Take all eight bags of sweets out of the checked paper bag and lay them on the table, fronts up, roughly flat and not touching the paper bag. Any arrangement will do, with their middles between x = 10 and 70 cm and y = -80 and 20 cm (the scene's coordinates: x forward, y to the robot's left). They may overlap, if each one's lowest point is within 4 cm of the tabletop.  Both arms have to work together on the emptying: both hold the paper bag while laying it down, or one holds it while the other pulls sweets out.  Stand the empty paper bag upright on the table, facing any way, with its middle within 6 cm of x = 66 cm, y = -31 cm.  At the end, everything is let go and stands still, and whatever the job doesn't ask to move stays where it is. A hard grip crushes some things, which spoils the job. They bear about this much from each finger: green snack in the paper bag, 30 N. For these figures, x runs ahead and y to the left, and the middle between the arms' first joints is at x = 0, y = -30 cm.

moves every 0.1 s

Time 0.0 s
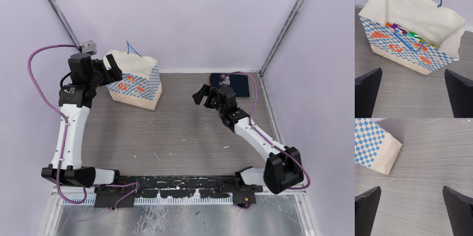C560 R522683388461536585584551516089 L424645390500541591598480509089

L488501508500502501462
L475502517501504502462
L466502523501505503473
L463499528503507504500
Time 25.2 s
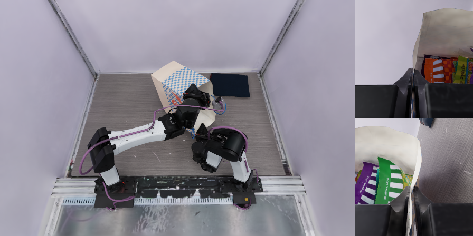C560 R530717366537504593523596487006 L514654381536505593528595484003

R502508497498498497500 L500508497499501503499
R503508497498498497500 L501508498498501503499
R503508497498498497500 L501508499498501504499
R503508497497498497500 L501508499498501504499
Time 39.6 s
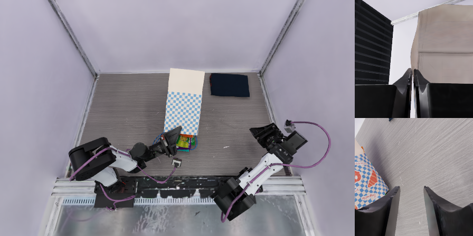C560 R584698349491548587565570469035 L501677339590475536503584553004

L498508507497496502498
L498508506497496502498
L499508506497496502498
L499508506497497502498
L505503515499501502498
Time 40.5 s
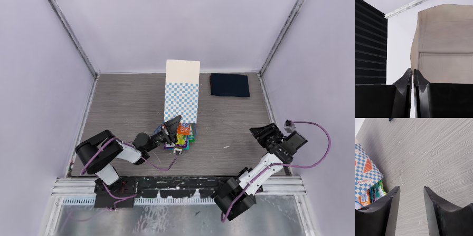C560 R584698349491548587565570469035 L502677355588476541497583556004

L543490508507522501497
L546489505508522501498
L545487504508521499498
L543482503509520497498
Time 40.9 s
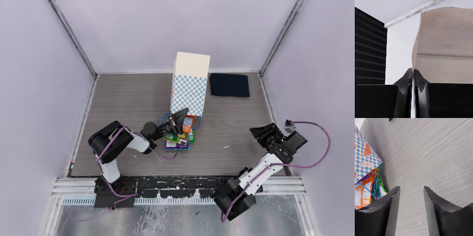C560 R584698349491548587565570469035 L510679365591478535497581558003

L542479502509520496499
L541473500510521494499
L539467498510521493499
L534458491512521491499
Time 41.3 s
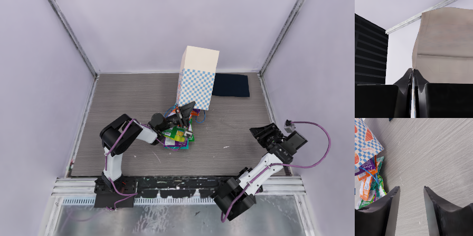C560 R584698349491548587565570469035 L519681375593478530499579562003

L528449485513520489499
L520443475514519488499
L514438467515518487499
L510438463515517487499
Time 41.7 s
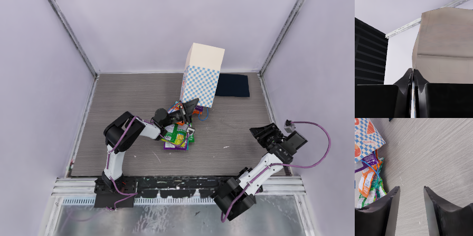C560 R584698349491548587565570469035 L522680378594478526501579562003

L507434460516516486499
L507435460516516486499
L507435461516516486499
L507435461516516486499
L507435461516516486499
L507435461516516486499
L507435461516516486499
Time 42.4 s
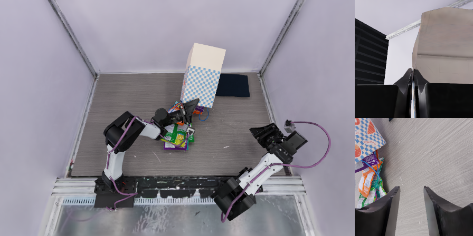C560 R584698349491548587565570469035 L523680377595478524502579561003

L505436463516514486499
L499434463516512485499
L494438465516509486499
L489448471514506487499
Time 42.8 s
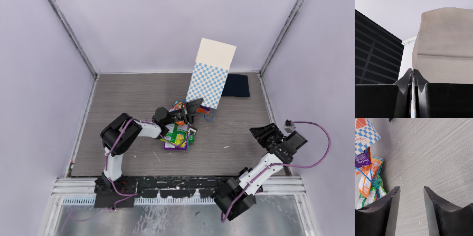C560 R584698349491548587565570469035 L526668369595471512514574566003

L487460478513503489499
L486469482511501491499
L488476486509501492499
L489480487508500493499
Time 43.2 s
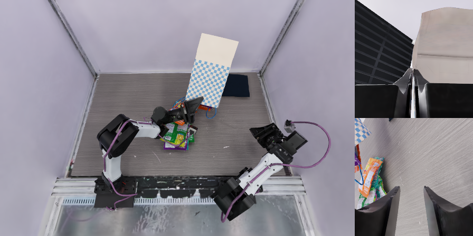C560 R584698349491548587565570469035 L525662366594467509518570569003

L490485489507500494499
L491488490507500494499
L491489491506500494499
L491489491506500494499
L491489491506500494499
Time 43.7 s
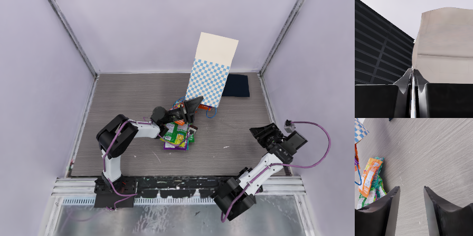C560 R584698349491548587565570469035 L524661366594467509518570570003

L491490491506500495499
L492489491506500495499
L492487491506500494499
L492484492507500494499
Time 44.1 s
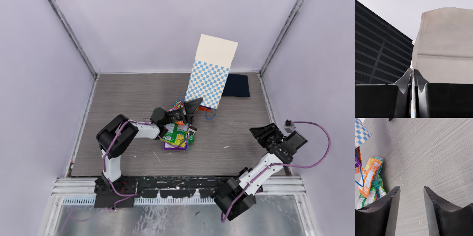C560 R584698349491548587565570469035 L524663366594468509518571569003

L492483492507500493499
L492483493507500493499
L493483492507500493499
L492483492507500493499
L492483492507500493499
L492483493507500493499
L492482493507500493499
L493482492507500493499
L492482492507500493499
L492482493507500493499
L492482493507500493499
L493482493507500493499
L492482493507500493499
L492482493507500493499
L505489493505500494499
L518495493502499494499
L530502495499498495499
L539509499497498496499
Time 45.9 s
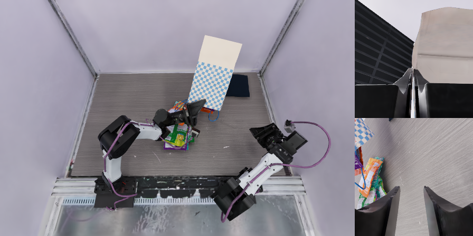C560 R584698349491548587565570469035 L529662362594466507521570568003

L542517504495497498499
L540524510493496501499
L539526510493495502499
L539527510493496503499
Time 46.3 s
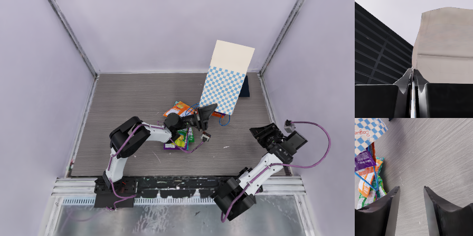C560 R584698349491548587565570469035 L540664359593463506524571566003

L540529508493497504499
L539533508492499506499
L534534508493499508499
L524535506495505512499
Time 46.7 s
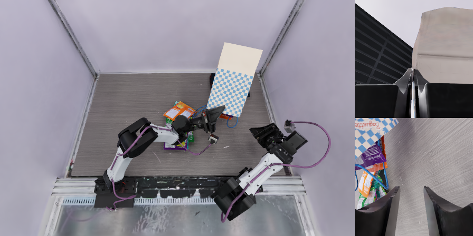C560 R584698349491548587565570469035 L548665356592461504527571565003

L515537505498510515499
L509537505500515517499
L505536505501516517499
L504534504500515516499
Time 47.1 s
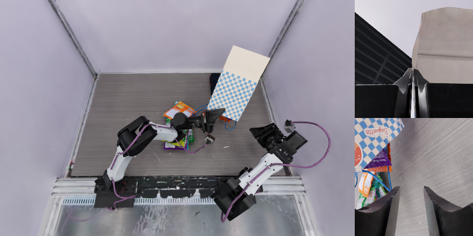C560 R584698349491548587565570469035 L547669355594468492530570565003

L504531502500515515499
L504528500500515515499
L503526501500515515499
L502523504499512513499
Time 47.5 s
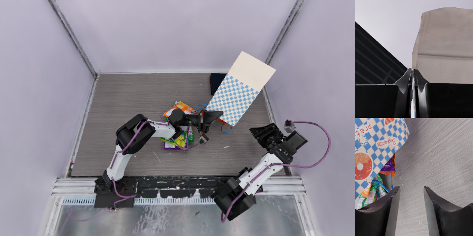C560 R584698349491548587565570469035 L546672353594476477534569564003

L504519507498508511499
L506515508497504509499
L508514509496502508499
L508513510496500507499
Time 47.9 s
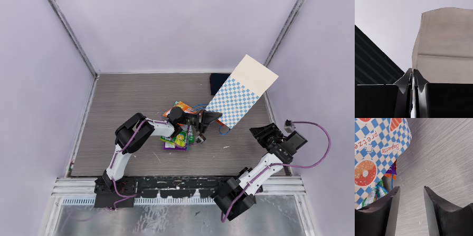C560 R584698349491548587565570469035 L545673351593479470536569563003

L508513512495499507499
L508512513495498506499
L507512513495498506499
L506514511496498506499
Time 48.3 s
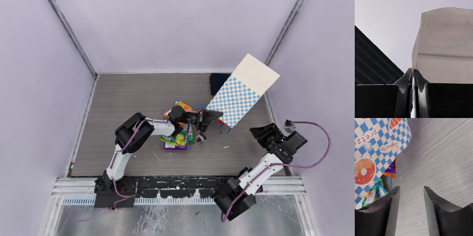C560 R584698349491548587565570469035 L546672352593479470535570563003

L505516509496498506499
L504516506496499505499
L503512504498499503499
L502508502
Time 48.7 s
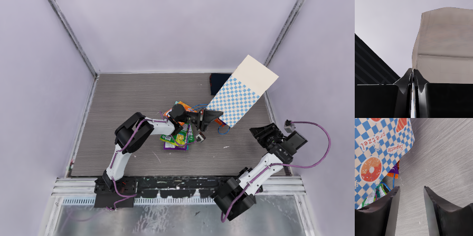C560 R584698349491548587565570469035 L546675354594483472532573560003

L501506501
L501505501
L501503501
hold
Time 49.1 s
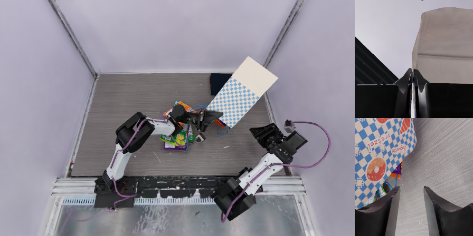C560 R584698349491548587565570469035 L547677354595483472531574559003

L500498500
L499497499
L499497499
L499497499
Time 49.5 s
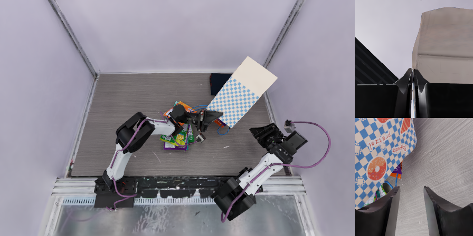C560 R584698349491548587565570469035 L547677355595483472530575559003

L499497498
L499497498
L499497498
L499497498
L499497498
L500498499
hold
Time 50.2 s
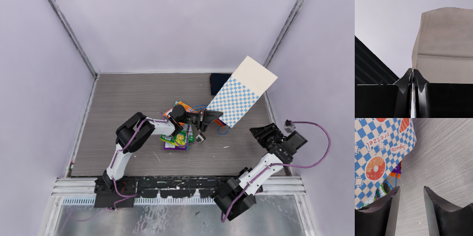C560 R584698349491548587565570469035 L547677355595483472531574560003

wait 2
L503490507495494500499
L506481516489489500499
L508473524483484500499
L509466529479482501499
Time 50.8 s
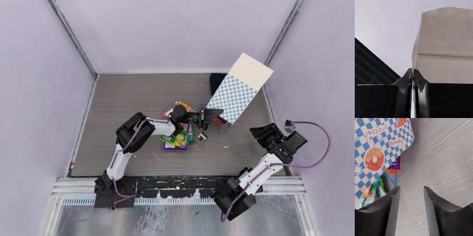C560 R584698349491548587565570469035 L548677360597482484524577559003

L508456528475482500499
L505449527473482499499
L501446524469483498499
L498450523466484497499
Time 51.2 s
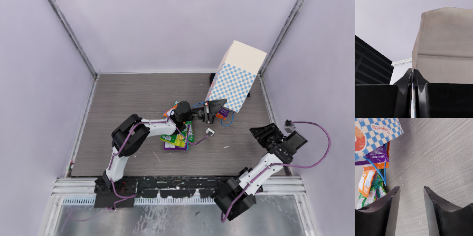C560 R584698349491548587565570469035 L551665367598481506513583554003

L495455521462485497499
L493459519461486497499
L490463517459487497499
L488463515459488496499
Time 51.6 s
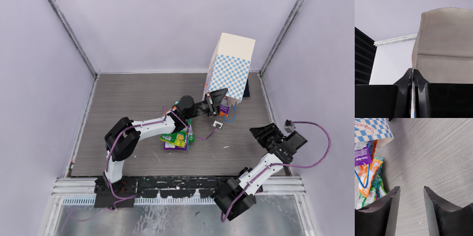C560 R584698349491548587565570469035 L550654373595484527505593537003

L486465512458489495499
L485468510458489494499
L483472507457490494499
L483477505456491494499
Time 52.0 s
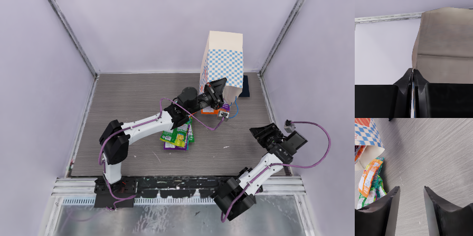C560 R584698349491548587565570469035 L547643378589490544503599516003

L482481502455492493499
L481483499454492493499
L481486495453492493499
L480488492453493492499
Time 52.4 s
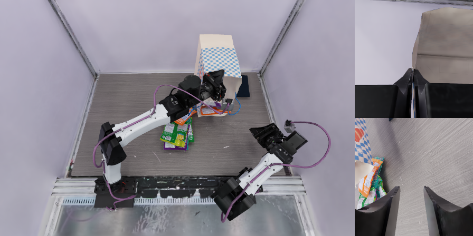C560 R584698349491548587565570469035 L543633381584501554504600493003

L481492489453493492499
L484502489451493493499
L492520491457495495499
L501539494463497498499
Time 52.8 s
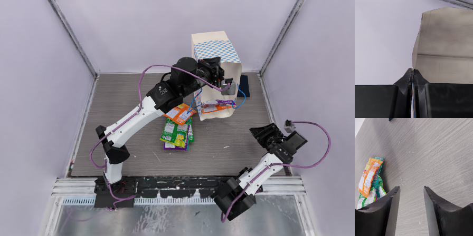C560 R584698349491548587565570469035 L536617379581503558514596475003

L507557496468499501499
L509557497471499502499
L508544496475499498499
L506533495478499496499
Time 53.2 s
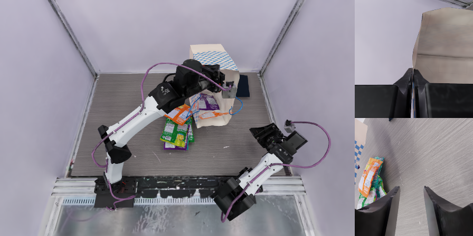C560 R584698349491548587565570469035 L537627379580516558507594465003

L505522495480499493499
L505517495483499492499
L505513496485499492499
L504509497488499493499
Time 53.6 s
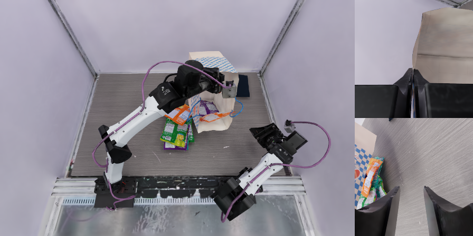C560 R584698349491548587565570469035 L537630379579519558509591458002

L503508498490499494499
L503507498491500495499
L502505498493500496499
L502503498495500497499
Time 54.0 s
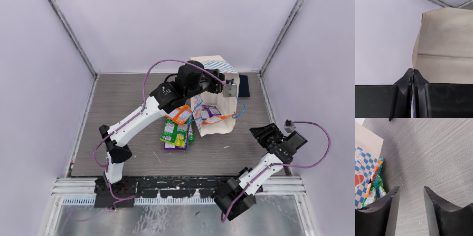C560 R584698349491548587565570469035 L537631378580520557512587453002

L501502499497500498499
hold
hold
hold
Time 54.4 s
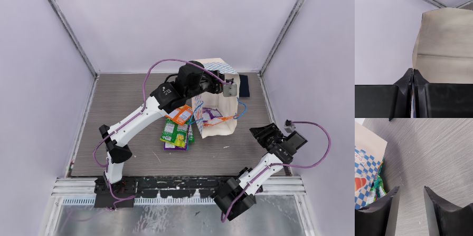C560 R584698349491548587565570469035 L538632378580520556513586451002

L500498500
L500498500
L500498500
L499498500
L500498500
L500498500
L499497500
L499497500
L484496501501500494499
L470494501500500489499
L459490499500500485499
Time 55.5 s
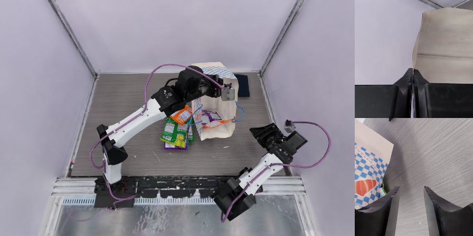C560 R584698349491548587565570469035 L537639378581520554512585449002

L445472500500499479499
L440467501500498476499
L445474501499499477499
L451482501499500478499
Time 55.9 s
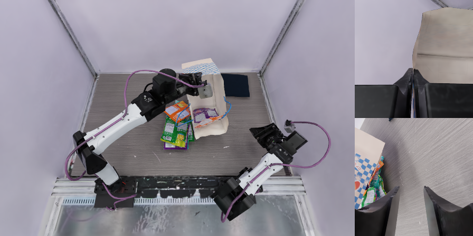C560 R584698349491548587565570469035 L519635379582507557528582450002

L455487500499502478499
L458489499499502478499
L469487498499503482499
L475486497499503484499
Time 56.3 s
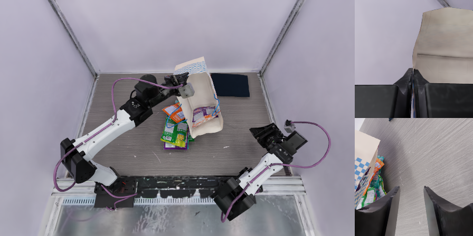C560 R584698349491548587565570469035 L508636381582495557540577450002

L480487496499503485499
L478489495499502486499
L478486495499502486499
L480484495499502487499
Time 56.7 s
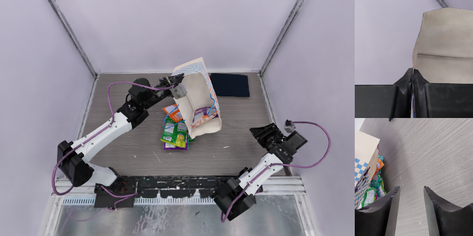C560 R584698349491548587565570469035 L503638381582490556545573449002

L483484496499502488499
L485485496500501489499
L484485496500501490499
L483485495500501490499
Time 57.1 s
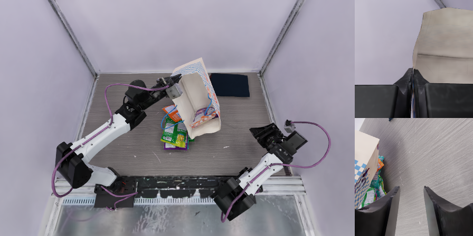C560 R584698349491548587565570469035 L500639381582486556548571447002

L484484496500500491499
L487483496500500492499
L490483496501500493499
L491483496501500493499
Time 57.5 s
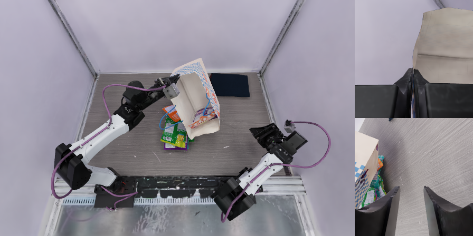C560 R584698349491548587565570469035 L499639381582485555548569447002

L491483496501499493499
L491482497501499493499
L490481497501499493499
L491482497501499494499
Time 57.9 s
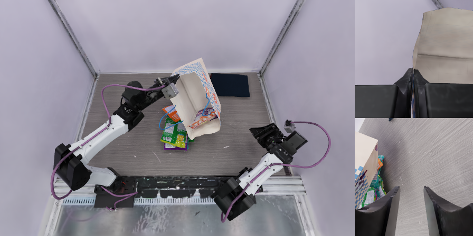C560 R584698349491548587565570469035 L498638381582483555550568446002

L493486498501499495499
L497493499
hold
L501505503
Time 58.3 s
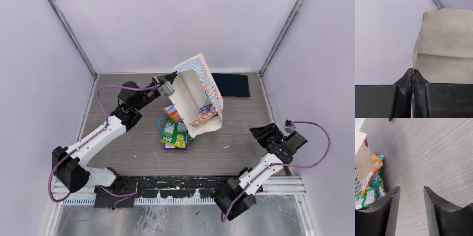C560 R584698349491548587565570469035 L496633379581478554553566448002

L501506503
L501506503
L501506503
L501506503
L501506503
L501505503
L501505503
L501505503
L501505502
L501504502
L501503502
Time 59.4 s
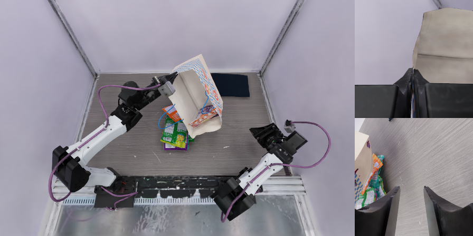C560 R584698349491548587565570469035 L497634380581479555553566447002

hold
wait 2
L500497499
L500497499
L505505500507496498499
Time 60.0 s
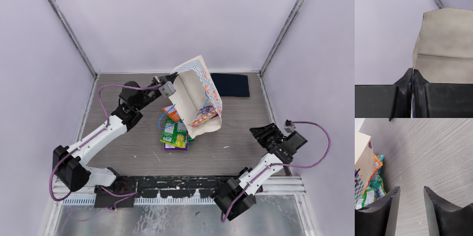C560 R584698349491548587565570469035 L497635380581480556553566447002

L510512501513492495499
L514518502518488493499
L516518503521487491499
L515510503525485490499
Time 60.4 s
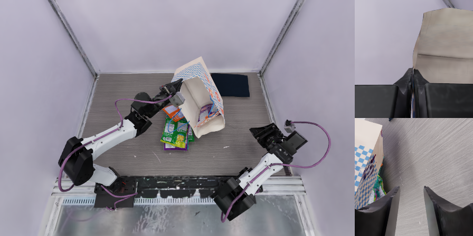C560 R584698349491548587565570469035 L503648382576475560556571457002

L510497501529484488499
L511487496532483490499
L512490494532483494499
L513488490530484498499
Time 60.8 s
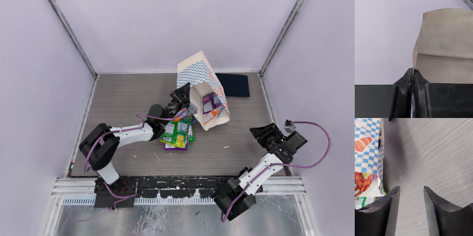C560 R584698349491548587565570469035 L511657384568463563560577480003

L511485488528487500499
L510480488525489500499
L504473491520492498499
L504471492519493497499
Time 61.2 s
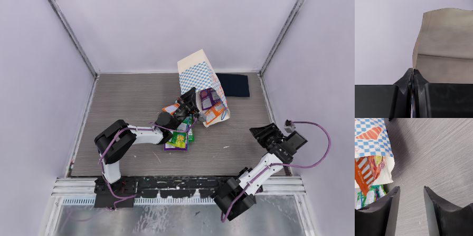C560 R584698349491548587565570469035 L516662383566459563556583496003

L503470491518494497499
L505471490517496497499
L506473489516497498499
L507473488516498498499
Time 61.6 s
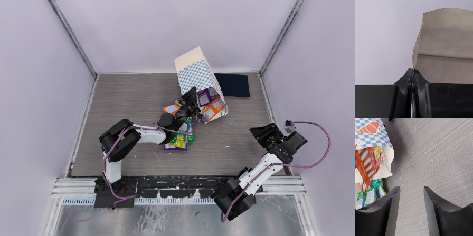C560 R584698349491548587565570469035 L517663384564457564553585504003

L507472487516498497499
L507471487516498496499
L505469487516499495499
L501466487515500494499
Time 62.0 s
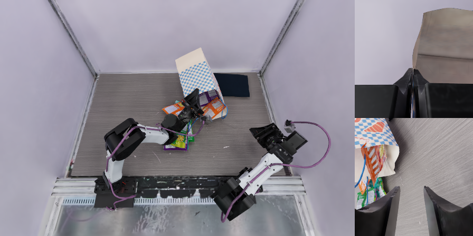C560 R584698349491548587565570469035 L521666384565459565548587507003

L498462487515501492499
L497460486514501491499
L497460485514501491499
L497460485514501491499
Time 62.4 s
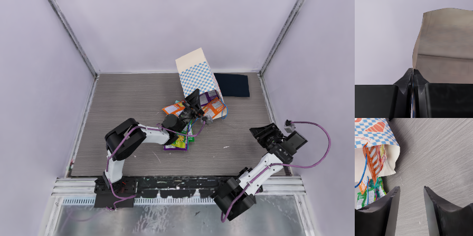C560 R584698349491548587565570469035 L521666384564459565547588508003

L496460486514501491499
L495462487513502491499
L495467487512502491499
L494472488510502491499
